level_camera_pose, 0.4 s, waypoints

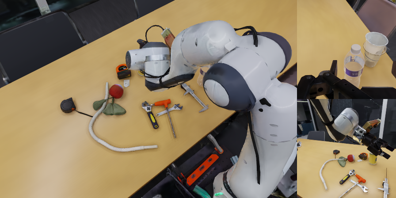R 210 805 721, 84 39 37, 41 -1 -91, 89. Camera 1057, 0 85 53, 100 0 0
R552701430584539537541499409089

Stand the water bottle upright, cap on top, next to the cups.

R552701431584539537541499409089
